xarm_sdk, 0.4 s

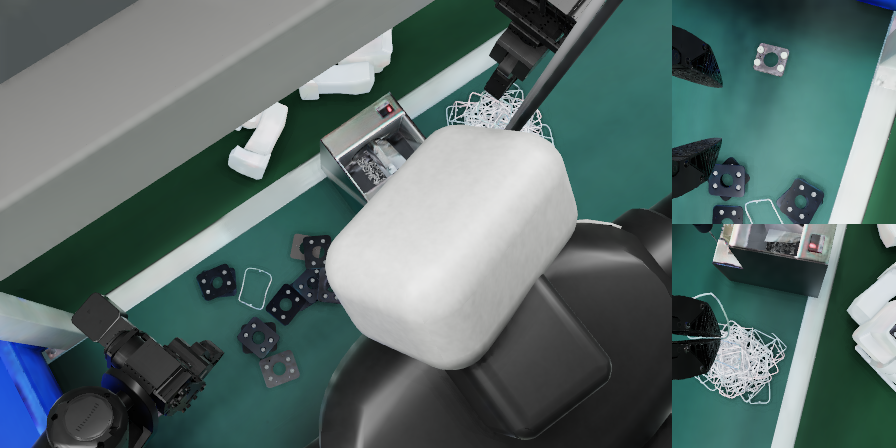R 283 -319 186, 1 6 -100, 25 -97 -6, 0. L 202 264 87, -1 -1 -100, 27 -96 0, 51. Camera 73 110 1128, 19 -13 -97, -57 -82 0
right.set_servo_cartesian([282.7, -319.2, 185.9, -176.7, -1.2, 14.2])
right.set_gripper_position(0)
left.set_servo_cartesian([201.8, 264.3, 87.4, 179.8, 0.5, 15.9])
left.set_gripper_position(471)

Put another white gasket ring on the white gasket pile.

right.set_servo_cartesian([275.7, -360.3, 157.0, -178.1, -0.5, 13.9])
left.set_servo_cartesian([201.5, 264.4, 87.4, 179.8, 0.5, 16.0])
left.set_gripper_position(472)
